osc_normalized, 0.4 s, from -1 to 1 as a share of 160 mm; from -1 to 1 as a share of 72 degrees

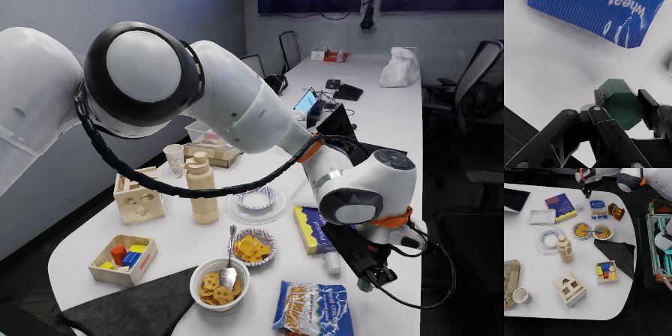R 530 -455 83, 3 -2 -100, 74 68 1, 38. Camera 36 -407 677, 76 38 -53, 42 -91 -4

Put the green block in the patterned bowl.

[0.000, 0.001, -0.006, -0.001, -0.002, 0.001, 1.00]
